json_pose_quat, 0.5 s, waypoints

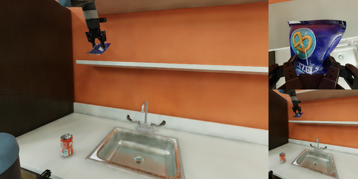R 544 47 597, 41 -1 -91, -12 -99 -4, 60. Camera -131 -408 459, 95 28 -17, 29 -95 5
{"arm": {"position": [0.544, 0.047, 0.597], "rotation": [0.006, -0.975, 0.062, -0.212], "gripper": 0.060}}

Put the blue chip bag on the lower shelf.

{"arm": {"position": [0.667, 0.053, 0.567], "gripper": 0.021}}
